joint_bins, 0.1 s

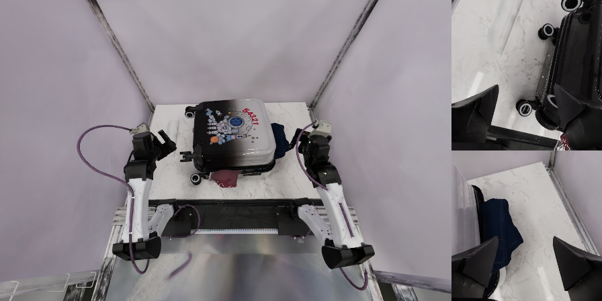R joints 8 42 50 -29 21 12, 271 -319 285, 92 -23 -33, -26 -96 -7, 84. L joints 5 48 60 -48 -2 -26, 249 314 269, 81 9 -58, 35 -87 34, 84. Camera -169 13 963, 50 3 -87, 0 -100 -3

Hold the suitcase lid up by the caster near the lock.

128 128 128 128 128 128 255 132 131 131 121 136 119 255
